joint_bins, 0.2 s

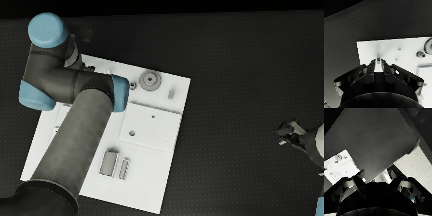R joints -204 -116 116 -89 -89 18, 331 -244 318, 0 2 -100, -67 -74 -1, 85. L joints -193 -61 103 -132 -90 8, 611 254 45, 0 0 -100, -34 -94 0, 19. Camera 246 34 1099, 24 -1 -97, -5 -100 0

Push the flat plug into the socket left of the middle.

128 128 128 128 128 128 255 128 129 128 128 128 128 57
